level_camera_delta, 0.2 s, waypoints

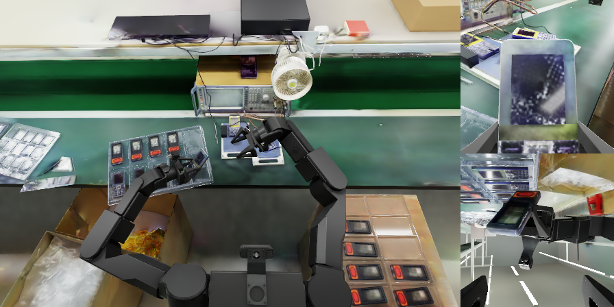R 1 897 633, -86 46 -24, 27 0 -96, 70. L -172 986 616, 84 23 49, 52 -12 -84, 53. Camera 1860, -2 83 56, 100 3 0

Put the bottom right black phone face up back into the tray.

R511500508501503499501 L504502497495494503488
